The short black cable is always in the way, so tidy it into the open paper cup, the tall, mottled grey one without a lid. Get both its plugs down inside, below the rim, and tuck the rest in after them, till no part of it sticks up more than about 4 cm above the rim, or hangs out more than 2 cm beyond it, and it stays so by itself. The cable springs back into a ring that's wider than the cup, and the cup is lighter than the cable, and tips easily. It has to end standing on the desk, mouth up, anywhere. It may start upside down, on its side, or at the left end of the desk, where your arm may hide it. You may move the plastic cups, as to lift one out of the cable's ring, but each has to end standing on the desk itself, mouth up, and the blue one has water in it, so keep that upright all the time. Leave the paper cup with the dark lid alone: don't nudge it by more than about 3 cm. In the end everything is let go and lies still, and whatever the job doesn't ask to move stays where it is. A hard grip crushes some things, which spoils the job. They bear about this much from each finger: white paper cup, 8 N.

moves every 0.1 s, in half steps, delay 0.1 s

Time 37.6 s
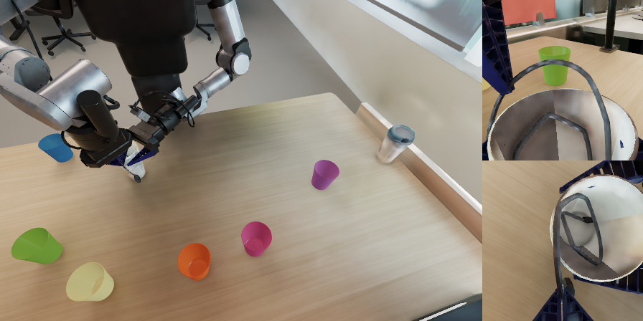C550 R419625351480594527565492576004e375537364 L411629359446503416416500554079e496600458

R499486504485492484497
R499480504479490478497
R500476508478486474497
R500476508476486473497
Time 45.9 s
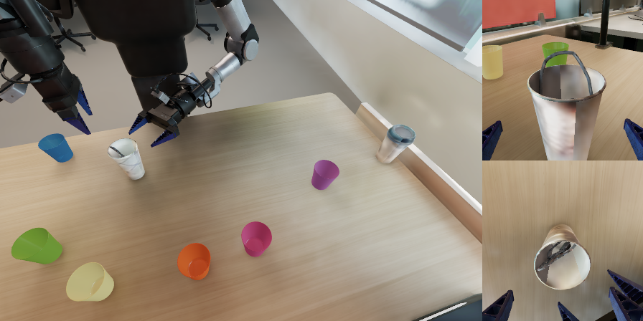C550 R404597362500600500466500594079e338520375 L423626378446504416416500554102e505595481

R497498500 L507494510e492496524
R497498500 L507496507
R496496499 L507494507
L504496504
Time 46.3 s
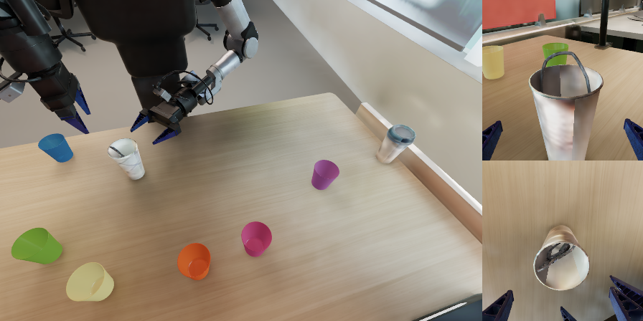C550 R404596362500600500466500594079e338520376 L424625380446504416416500554102e504594484

hold
hold
hold
hold
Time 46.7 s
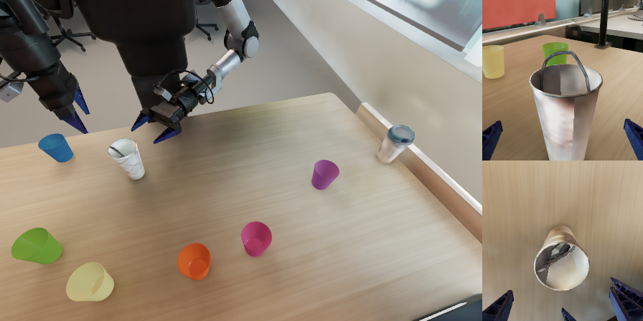C550 R403596362500600500466500594079e337520376 L424625380446504416416500554102e505594484

hold
hold
hold
hold
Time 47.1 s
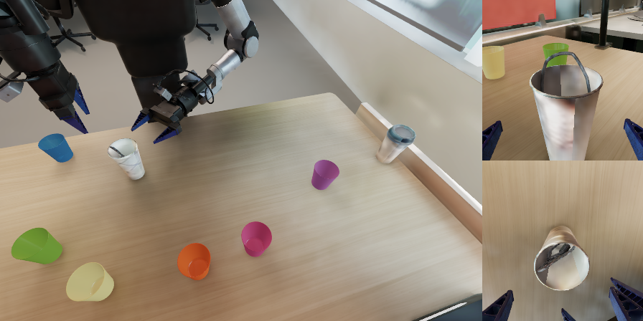C550 R403596362500600500466500594079e337520376 L424625380446504416416500554102e505594484

hold
hold
hold
hold
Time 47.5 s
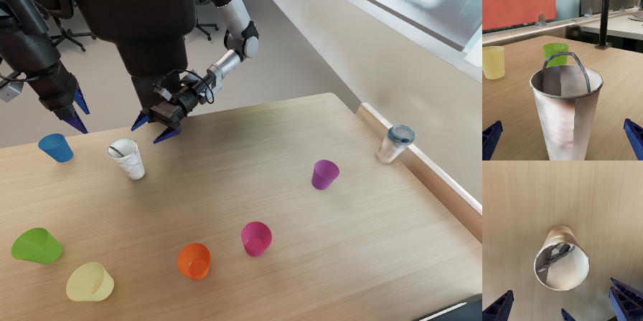C550 R403596362500600500466500594079e337520376 L424625380446504416416500554102e505594484

hold
hold
hold
hold
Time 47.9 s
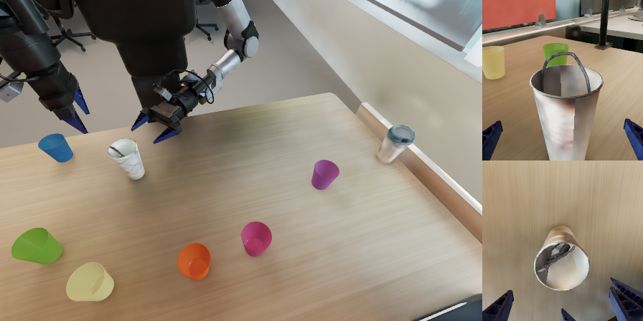C550 R403596362500600500466500594079e337520376 L424625380446504416416500554102e505594484

done
